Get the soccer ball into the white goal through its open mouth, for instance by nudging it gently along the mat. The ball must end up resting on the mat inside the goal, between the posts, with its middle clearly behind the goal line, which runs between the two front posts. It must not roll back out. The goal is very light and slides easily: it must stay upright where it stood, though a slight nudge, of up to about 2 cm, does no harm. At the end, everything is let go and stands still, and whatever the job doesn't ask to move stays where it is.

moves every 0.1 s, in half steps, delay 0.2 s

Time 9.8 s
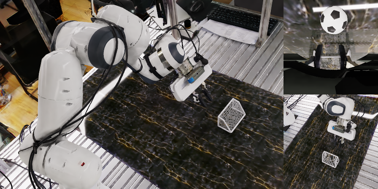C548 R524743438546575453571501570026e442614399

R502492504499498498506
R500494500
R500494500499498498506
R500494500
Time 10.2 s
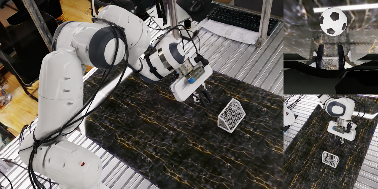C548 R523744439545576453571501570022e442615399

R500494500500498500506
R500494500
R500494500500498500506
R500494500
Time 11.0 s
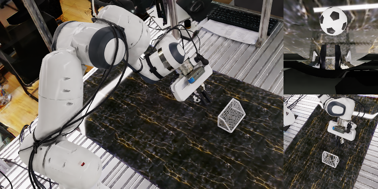C548 R523743439545576453571502570012e442615399

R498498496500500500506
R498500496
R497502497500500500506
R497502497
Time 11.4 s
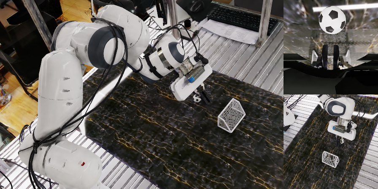C548 R523743439546576453571501571006e442614399

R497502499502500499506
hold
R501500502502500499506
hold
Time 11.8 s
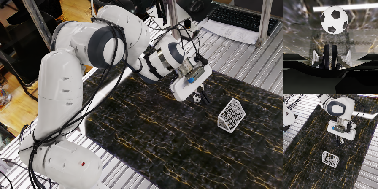C548 R523743439546575453571502571001e442614399

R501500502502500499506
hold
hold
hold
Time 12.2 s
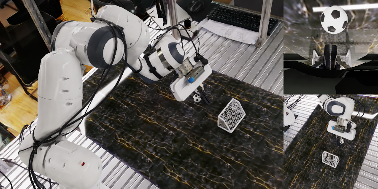C548 R523743439546576453570501571000e442614399

R500490500510502509500
R502478499521502520500
R502468495527502528540
R503460490531500535540
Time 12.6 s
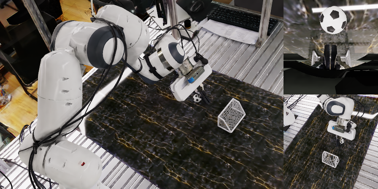C548 R523743439545577455570500571000e442613397

R500458489533498538540
R498460490534498540540
R498464490534498540533
R499468492535496538515
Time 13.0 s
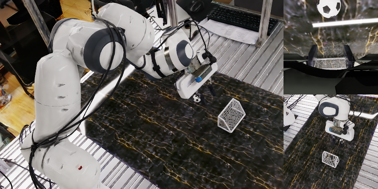C548 R526737438534588468571498570055e444608389

R503474490535496538500
R506476489535496538500
R507484491531494533500
R509488494527494528500
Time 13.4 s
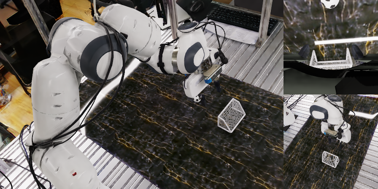C548 R527732436517597483572499569079e447603380

R504494498522494523500
R502496504519494520500
R497498510514496514500
R496498512511496511500
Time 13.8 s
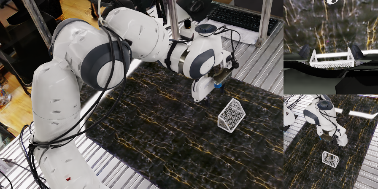C548 R529730433506600495572500569079e450602374

R495498515507496508500
R495498515507496506500
R496498512507496506500
R496498512507496506500
